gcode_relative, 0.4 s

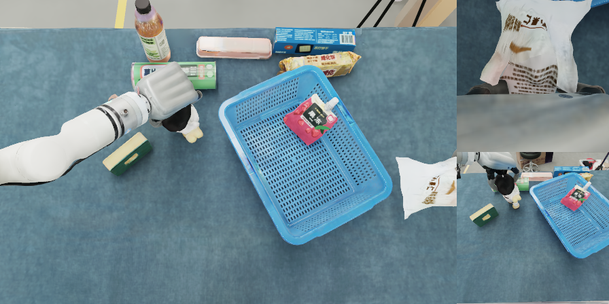R 303 -469 172, -5 24 -97, 98 20 0, 53, tips -12 91 126, -27 139 144, -30 80 95, -44 83 74, -59 83 63. L 449 97 156, -1 5 -100, 61 -79 -5, 64, tips -1 86 130, 13 145 148, 25 82 91, 38 85 75, 54 87 61. Camera 167 -4 841, 27 -2 -96, 0 -100 2

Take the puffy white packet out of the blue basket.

T1 G91 G1 X-9.4 Y-30.9 Z-33.7 A-0.3 B-0.2 C-2.2 S2.9
T2 G91 G1 X0.8 Y-0.1 Z-17.0 A0.0 B0.1 C0.0 S19.0
